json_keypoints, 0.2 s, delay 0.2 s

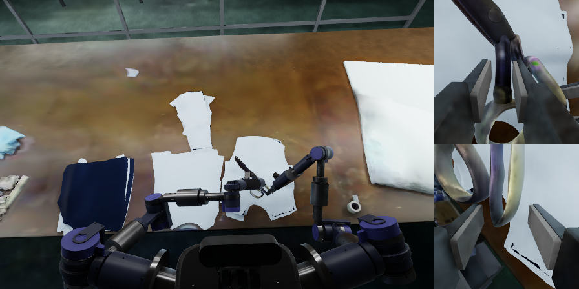R 374 -215 92, -21 55 -81, 49 -65 -57, 39. L 421 -137 101, 41 -41 -82, -13 -91 39, 18. Camera -100 32 1253, 55 1 -83, -3 -100 -3
{"right": {"points": [399.0, -281.6, 188.4, 359.6, -196.0, 108.5, 388.7, -234.6, 74.6]}, "left": {"points": [371.7, -88.4, 198.8, 418.4, -154.9, 108.5, 423.2, -119.9, 93.4]}}

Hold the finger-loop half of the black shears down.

{"right": {"points": [400.1, -287.2, 197.8, 359.7, -199.2, 119.8, 391.6, -242.1, 82.2]}, "left": {"points": [371.7, -88.5, 198.9, 419.6, -146.6, 105.0, 422.1, -128.4, 97.1]}}
